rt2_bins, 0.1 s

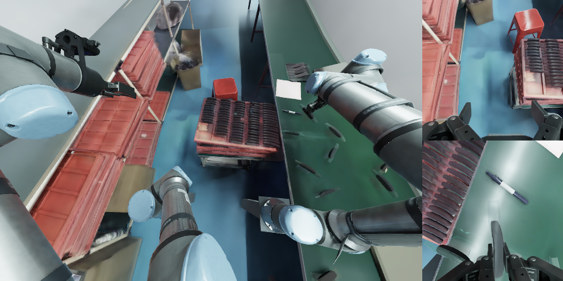R 559 -502 400, -1 0 -100, 43 -91 0, 17. L 376 372 679, 47 1 -88, 0 -100 -1, 88. Camera 76 4 1009, 39 8 -92, 9 -99 -5

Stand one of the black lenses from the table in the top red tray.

0 128 151 124 128 128 136 254 128 128 128 128 128 128 0
